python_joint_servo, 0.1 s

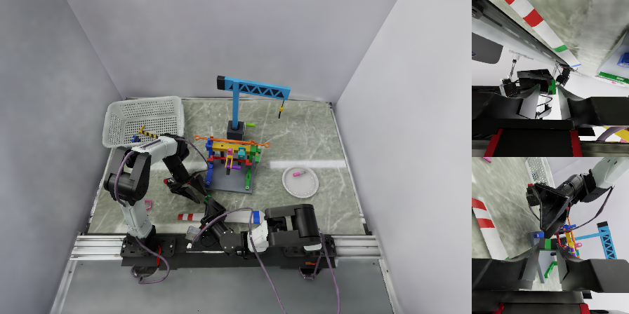R joints 93 111 34 74 53 -63, 135 80 117, 77 64 -4, 29 -29 91, 36. L joints -18 109 68 -83 39 -68, 163 114 111, -61 -46 -64, 76 -56 -32, 42. Camera -150 -2 952, 50 -2 -86, 0 -100 2
right.servo_j([1.619, 1.944, 0.596, 1.290, 0.930, -1.107])
right.gripper.move(0.036)
left.servo_j([-0.317, 1.896, 1.188, -1.456, 0.674, -1.189])
left.gripper.move(0.042)

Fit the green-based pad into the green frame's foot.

right.servo_j([1.656, 1.822, 0.454, 1.196, 1.059, -0.865])
right.gripper.move(0.000)
left.servo_j([-0.305, 1.897, 1.199, -1.481, 0.669, -1.178])
